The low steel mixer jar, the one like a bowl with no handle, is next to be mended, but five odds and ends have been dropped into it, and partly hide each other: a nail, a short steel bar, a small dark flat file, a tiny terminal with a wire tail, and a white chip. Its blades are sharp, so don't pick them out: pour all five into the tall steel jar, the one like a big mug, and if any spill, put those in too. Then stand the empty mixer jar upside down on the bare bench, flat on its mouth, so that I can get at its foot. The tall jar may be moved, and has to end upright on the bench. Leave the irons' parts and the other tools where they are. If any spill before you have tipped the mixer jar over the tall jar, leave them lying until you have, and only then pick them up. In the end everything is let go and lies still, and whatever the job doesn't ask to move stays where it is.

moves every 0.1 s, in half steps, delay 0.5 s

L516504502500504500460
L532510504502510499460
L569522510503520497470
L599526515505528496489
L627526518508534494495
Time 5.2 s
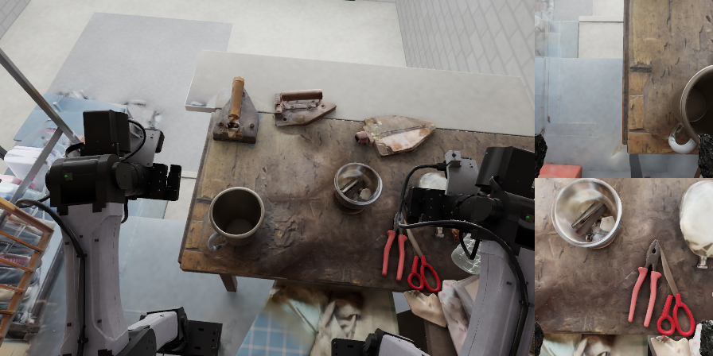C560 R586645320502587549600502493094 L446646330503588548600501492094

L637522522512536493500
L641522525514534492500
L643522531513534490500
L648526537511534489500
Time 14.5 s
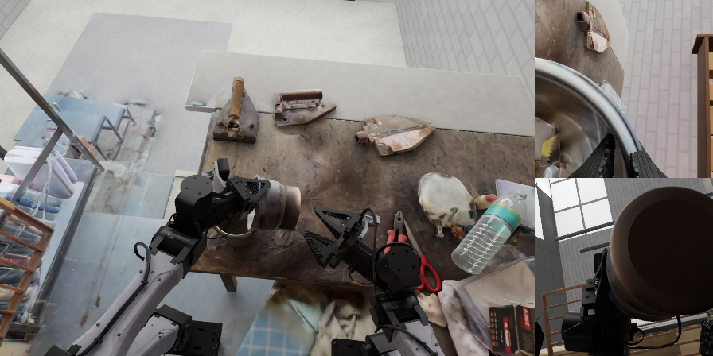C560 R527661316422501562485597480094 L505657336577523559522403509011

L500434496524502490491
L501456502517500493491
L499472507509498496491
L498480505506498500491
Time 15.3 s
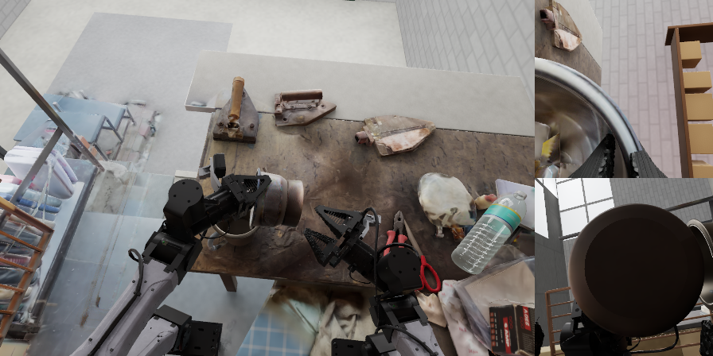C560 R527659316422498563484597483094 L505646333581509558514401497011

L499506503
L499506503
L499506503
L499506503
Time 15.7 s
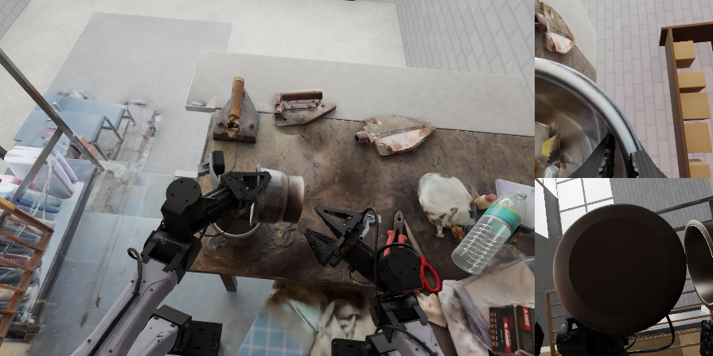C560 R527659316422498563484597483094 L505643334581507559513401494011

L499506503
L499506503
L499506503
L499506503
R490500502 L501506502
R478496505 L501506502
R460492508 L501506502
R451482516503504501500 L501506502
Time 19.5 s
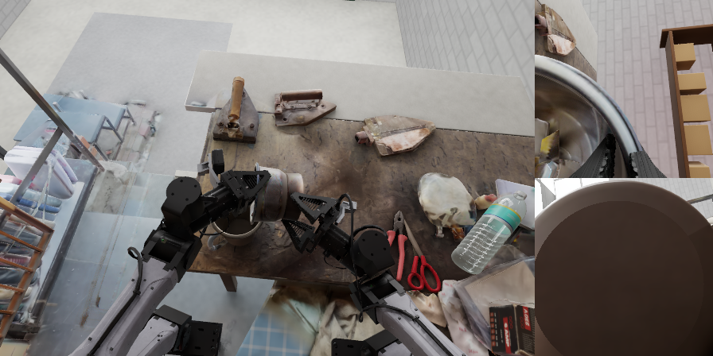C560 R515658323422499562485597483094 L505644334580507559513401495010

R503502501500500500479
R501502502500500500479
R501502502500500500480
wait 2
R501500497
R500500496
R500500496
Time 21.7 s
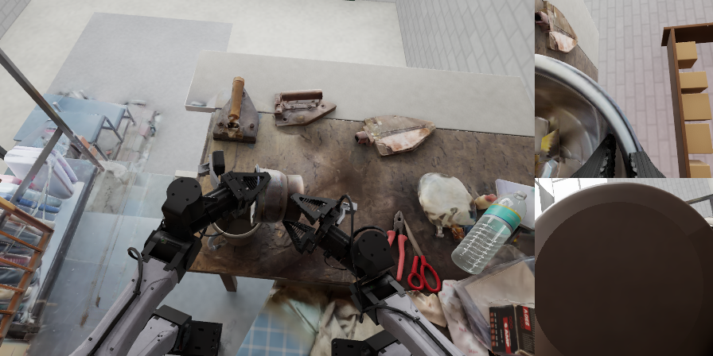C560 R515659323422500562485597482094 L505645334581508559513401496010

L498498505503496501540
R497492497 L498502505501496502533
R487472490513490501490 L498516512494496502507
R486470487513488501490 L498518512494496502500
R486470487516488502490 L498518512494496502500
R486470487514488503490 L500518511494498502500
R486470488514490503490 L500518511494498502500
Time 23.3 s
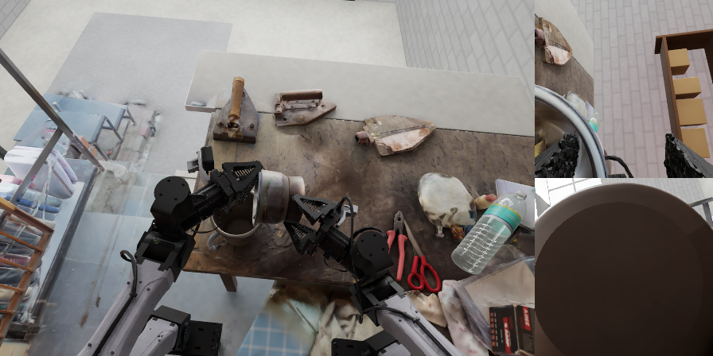C560 R516662323423503564486597479094 L497641337577504563513401491055

R484494524499520461490 L449596446464512513500
R490502524496520458490 L457590444466514508500
R492506523495518457490 L462594446464512502500
R493508520494516455490 L469600446459514496500
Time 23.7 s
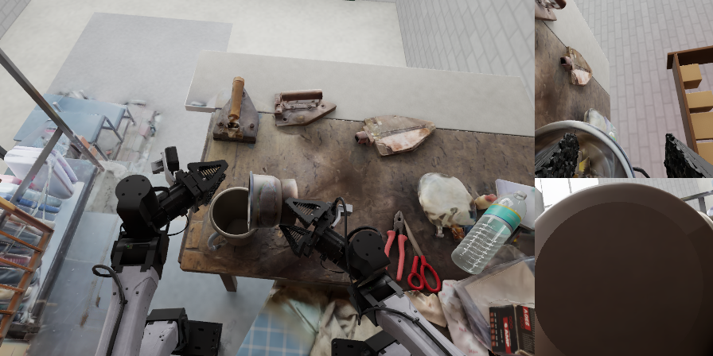C560 R511661321420506560494598482094 L478647337571513569524403494055

R491504519497516451490 L476600443456514488500
R487500516499512446490 L489598442454516478500
R485498515502512443490 L500594437453516470500
R484498513510506435490 L513568443461514469500
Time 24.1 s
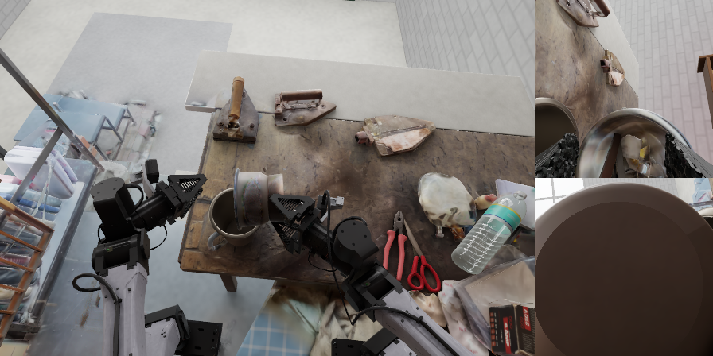C560 R506657321423516562507598484094 L466656335567525570534406501055

R483504511515502428490 L517542447472512470500
R489514511518498425490 L524514455482510473500
R495520509521496426490 L527504461484508472500
R508524508517500437490 L529498466484506472500
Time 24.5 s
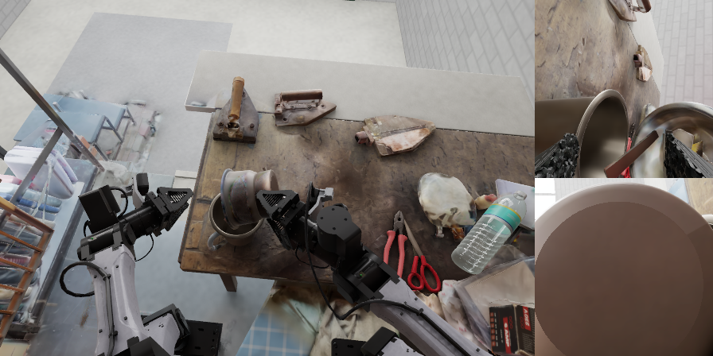C560 R500655323429533562530594485093 L457674331567539563536409518055

R516526506512502447490 L528496469481504471500
R525528507505506461490 L526496469481502469500
R527526508503510471490 L526496469481502469500
R526522506500512478490 L525496472480502474500
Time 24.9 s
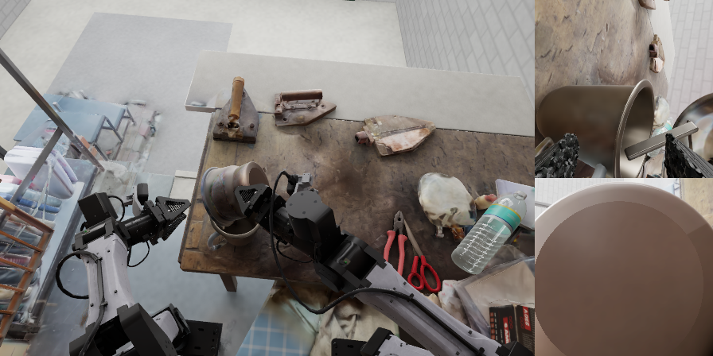C560 R492651324435543562555584499093 L455679329569541560537409520055

R524516505499512483490 L523498473482502477500
R522516506497512484490 L519500477484502483500
R521516504496512486490 L514502481486500487500
R519514505497510488490 L510502487490500491500
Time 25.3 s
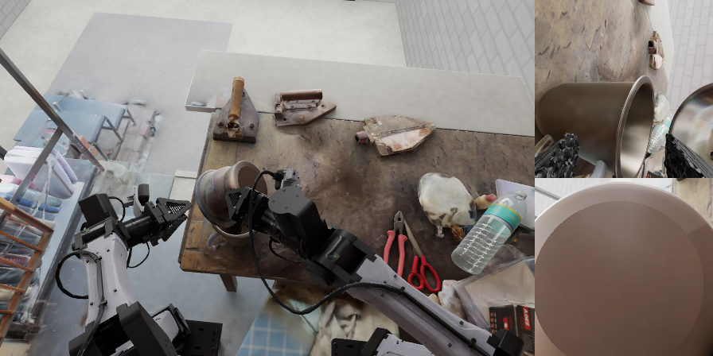C560 R491652324439549562566575507093 L456679328570540559536409520055

R515512505496508491490 L505502491493500494500
R510510502497506493490 L502502495
R505504502
hold
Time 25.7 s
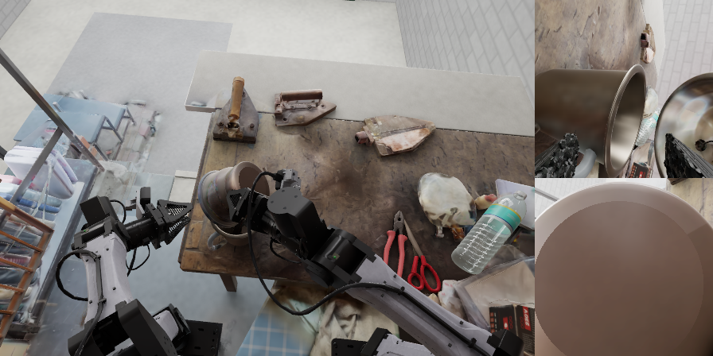C560 R492653324441550563569572507093 L458679326574537556529407523055

hold
hold
hold
hold
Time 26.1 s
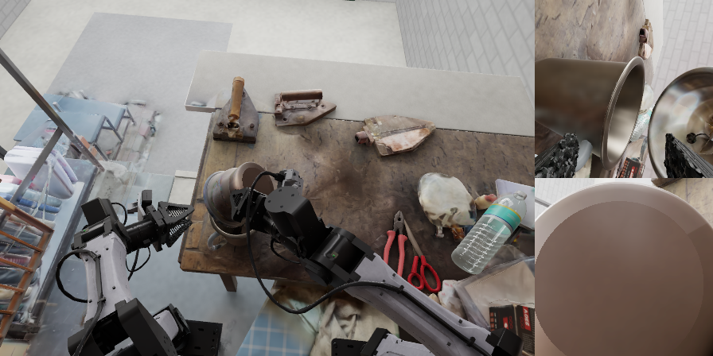C560 R494654324446554565573568504093 L459679325575536555525407527055

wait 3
R504498498503498507490
R509498496507496512490
R520498496519490525490
R529496488528484536490
R541486489536480545490
R534466494546478552490
R522452495552474556490
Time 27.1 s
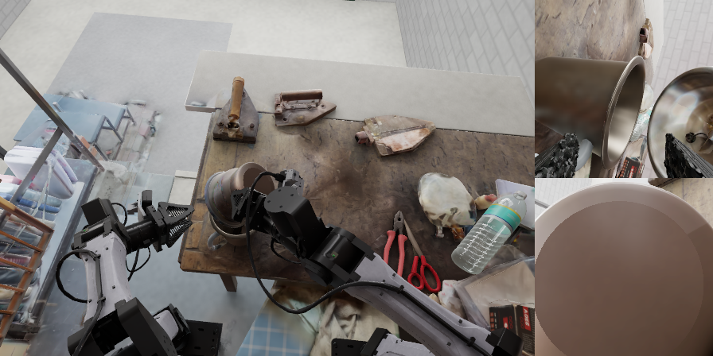C560 R494654325447554565573568503093 L459679325575536555525407527055

R515448494555472557490
R509446490553472554490
R510444487555472553490
R508440484554472551490
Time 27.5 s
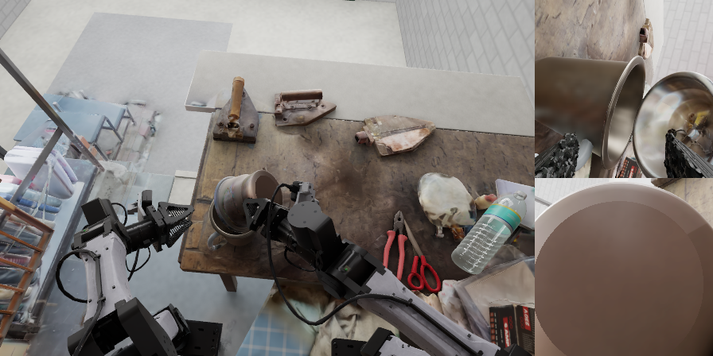C560 R502661324439541567563577510093 L459679325575536555525407527055

R509448485551474548490
R509460481543476540490
R511462476541478535490
R509458470537480530490
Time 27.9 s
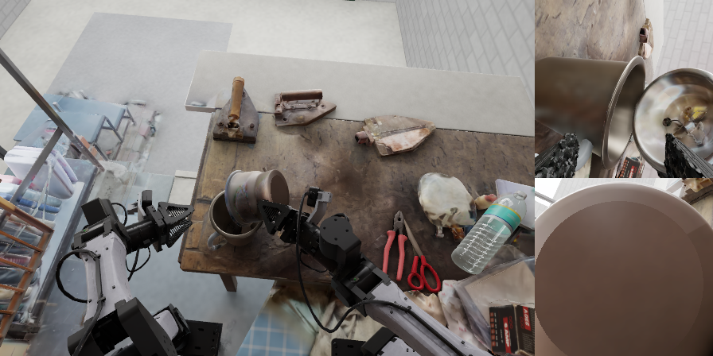C560 R506663326430520568547585524093 L459679325575536555525407527055

R510458468532482524490
R509464466527486517490
R510474468520490511490
R509490470513492505490
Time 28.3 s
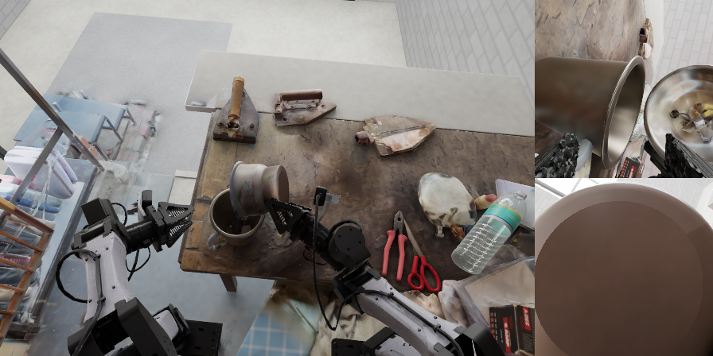C560 R507663328424496565530587539093 L459679325575536555525407527055

R509504475507494501490
R508512477504494500490
R506510484
R505500491
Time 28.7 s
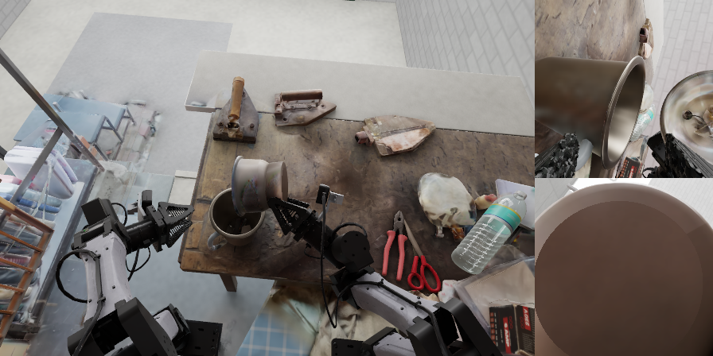C560 R507658328422481560518585550093 L459679325575536555525407527055

R503494497
hold
hold
R501506502
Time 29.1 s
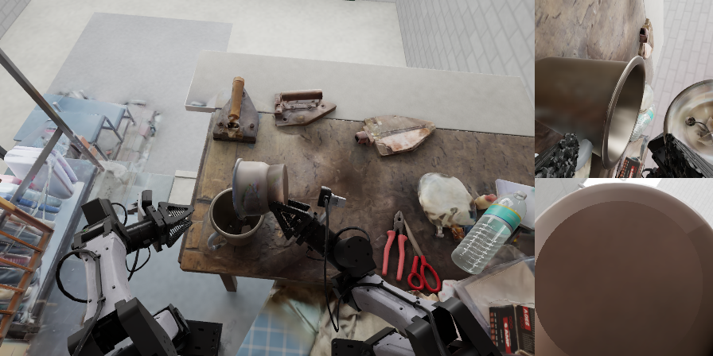C560 R508658325421479557516583553093 L459679325575536555525407527055

R501506502
R501504502
R501504502
R501504502
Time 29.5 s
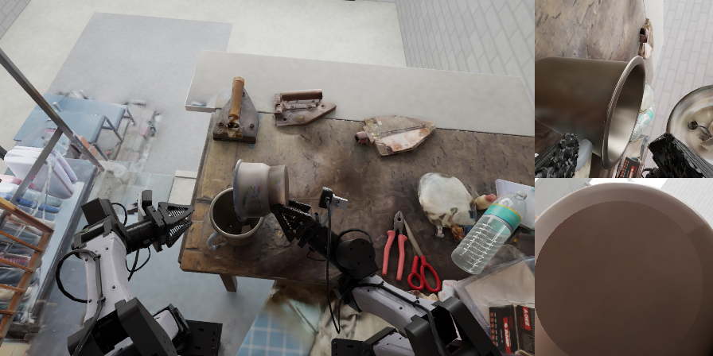C560 R508657324420476556514582555093 L459679325575536555525407527055

R500504500
R500504500
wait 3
R496500500506502493490
R494500496511504491490
R489498494526508480490
R485494489539510473490
R482492488549512466490
R482490488555512466490
R484488492561512464490
R484488494563510465490
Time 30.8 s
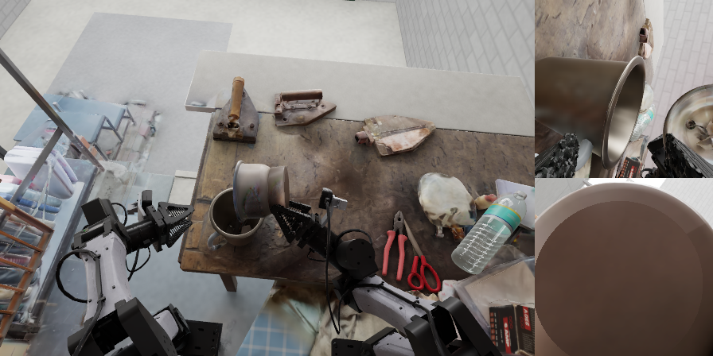C560 R508657324420477556517581557093 L459679325575536555525407527055

R484490494565506464490
R482490493565500464490
R482486493568496465490
R482478494573494467490
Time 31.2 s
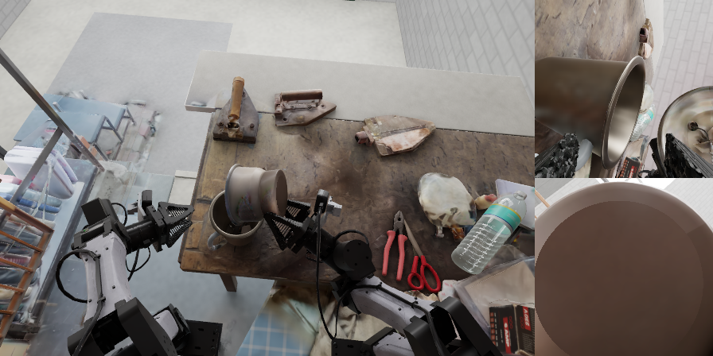C560 R506658323419478554529564571093 L459679325575536555525407527055

R487472501572492470490
R489466505571492472490
R490462502561492479490
R487466501549492484490
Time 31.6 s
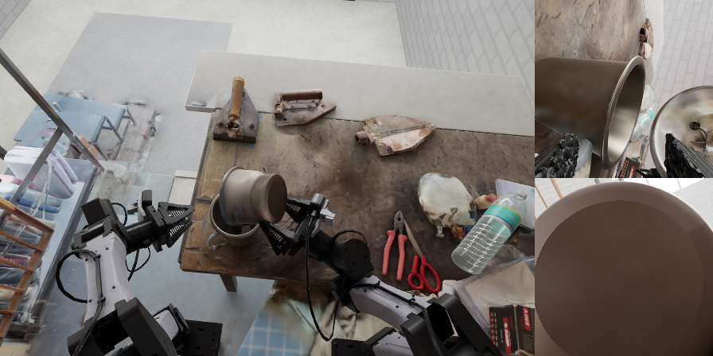C560 R504661321415481549541535584093 L459679325575536555525407527055

R489474500535494490490
R491478504524496494490
R492480508514498498490
R494480511512500502490
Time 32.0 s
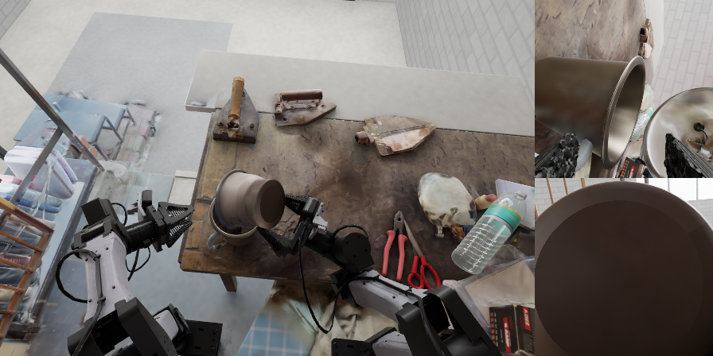C560 R504661321411483542541507591093 L459679325575536555525407527055

R495478513510500502490
R497478512510502502490
R498478510508502503490
R500486504
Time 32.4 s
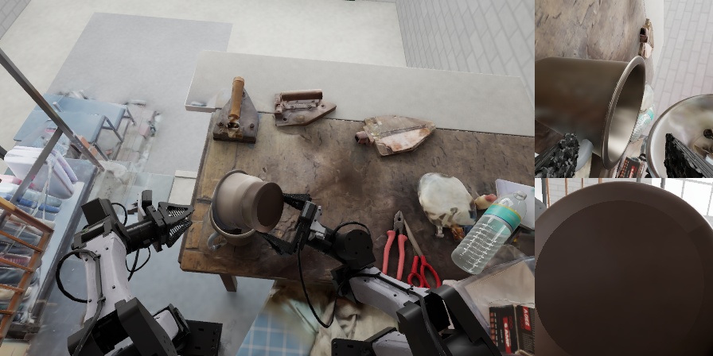C560 R503660320408483536538492592093 L459679325575536555525407527055

R499494503
hold
hold
hold
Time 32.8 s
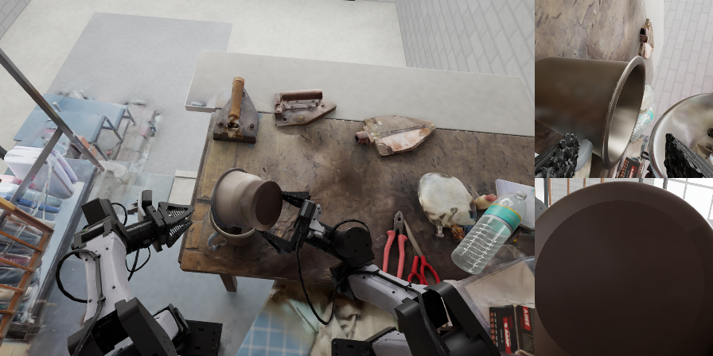C560 R502659321408481535537489592093 L459679325575536555525407527055

hold
R498496496504508498490
R496490491508514499490
R493480479520526496490
R491470463529536492490
R496472454538542488490
R503486462543548484490
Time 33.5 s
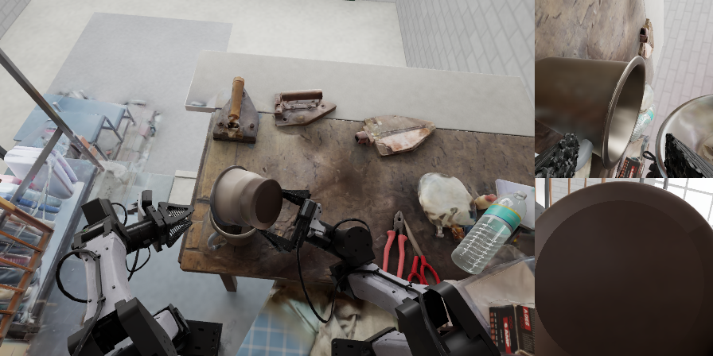C560 R502657321408480535538487592093 L459679325575536555525407527055

R508508477545550479490
R510522487546550474490
R514520487551544472490
R516508482557536471490
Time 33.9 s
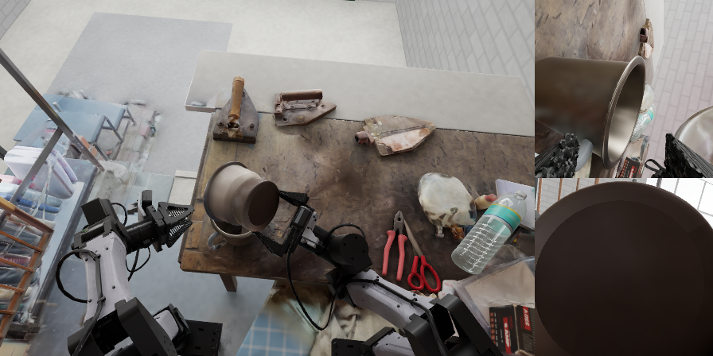C560 R499651317412474540546475585093 L459679325575536555525407527055

R520498481561528474490
R519496477561520474490
R514500477550514479490
R510506478538508482490
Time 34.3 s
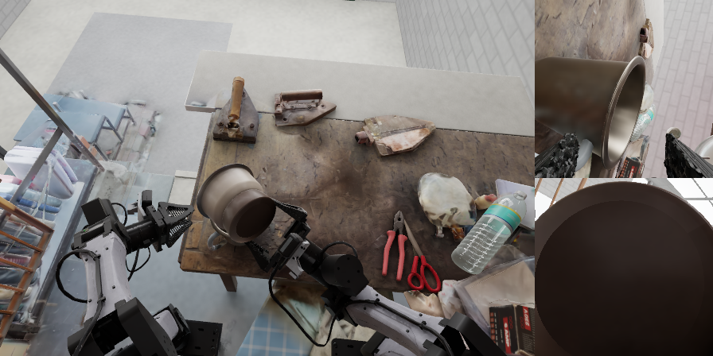C560 R497649312419470550558452566093 L459679325575536555525407527055

R507514480523502488490
R505518481513498490490
R504520483506496493490
R505520485502496495490
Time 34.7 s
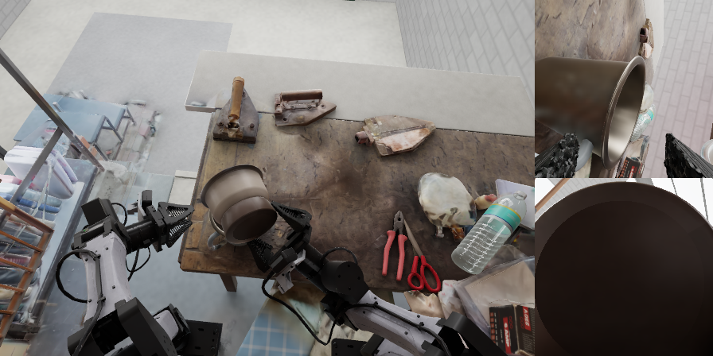C560 R499647311422464551558427537093 L459679325575536555525407527055

R505520487500496496490
R505522487498494496490
R502518488498494496490
R501508493
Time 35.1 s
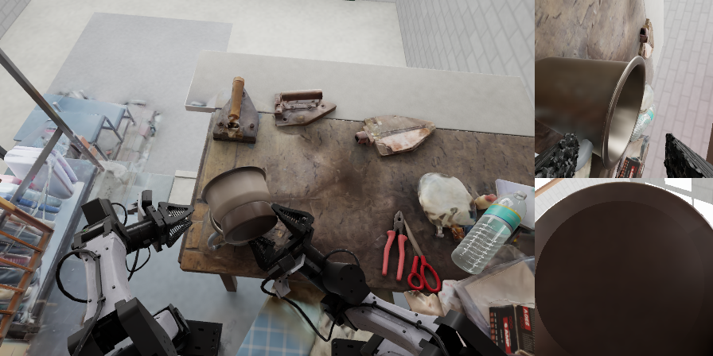C560 R499646310422462550556422528093 L459679325575536555525407527055

R500500496
hold
hold
hold
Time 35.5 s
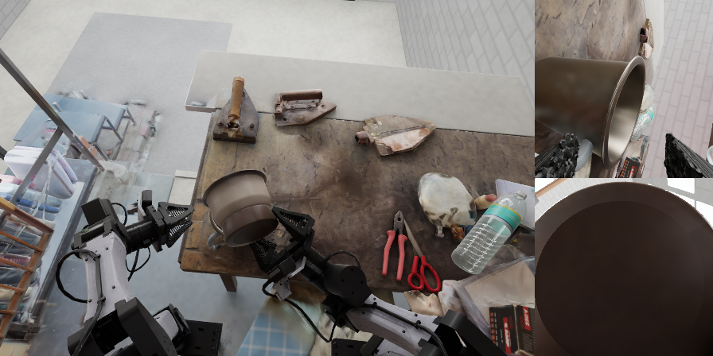C560 R499648309421463549554421528093 L459679325575536555525407527055

hold
hold
R500508504487498501490
R500514506479496502490
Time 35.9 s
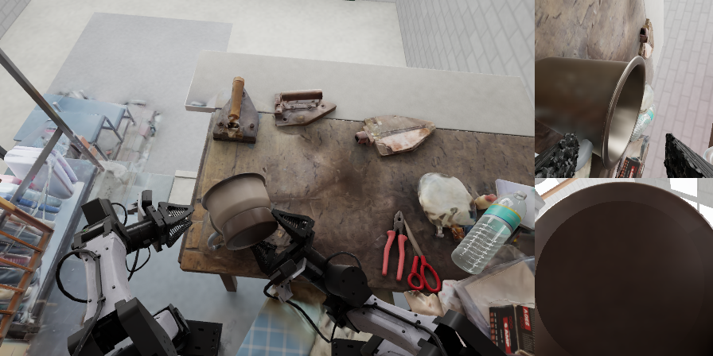C560 R499648308420464547553420528093 L459679325575536555525407527055

R500526515460492502490
R499536524444488502490
R499540529433484500490
R495538530427480502490
R490530532425476503490
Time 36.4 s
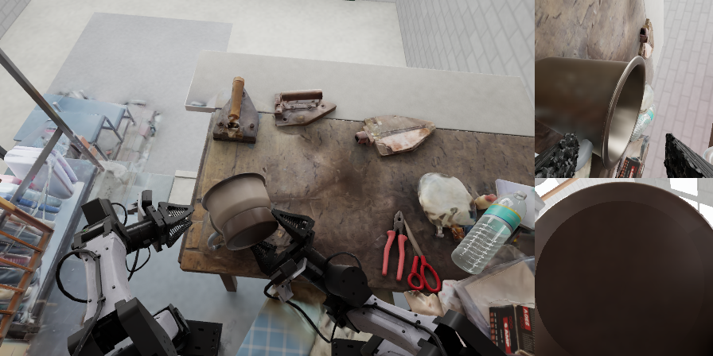C560 R499648308420464548554421530093 L459679325575536555525407527055

R486516534427476507490
R483502531428476509490
R482494525427474511490
R480490519427476511490
